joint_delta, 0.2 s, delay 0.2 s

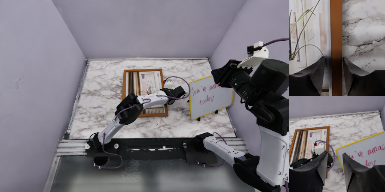R joints 16 56 101 -60 12 13, 226 -265 457, 96 8 -26, 3 -98 -17, 31. L joints -60 136 109 -41 -35 -55, 331 -113 30, 66 1 -75, 3 -100 1, 35. Camera -112 42 853, 49 -1 -87, -1 -100 0

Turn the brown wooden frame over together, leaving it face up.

R500500500499500500501 L502468571407512501501
